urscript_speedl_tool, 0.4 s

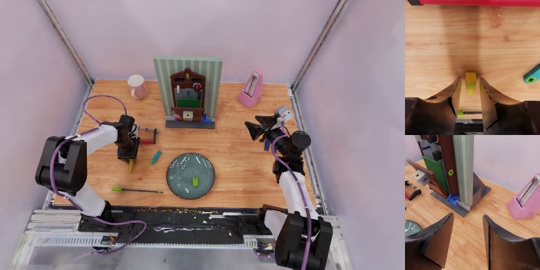R 205 662 452, -59 -4 81, 81 0 59, 44. L -299 899 390, 0 99 12, 100 0 -3, 29. Camera 917, 2 86 50, 100 -2 0

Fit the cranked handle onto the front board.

speedl(in_tool([0.000, 0.000, 0.000, 0.00, 0.00, 0.00]), a=5) # right
rq_move(120) # right
speedl(in_tool([0.001, 0.000, -0.043, 0.00, 0.00, 0.00]), a=5) # left
rq_move(170) # left
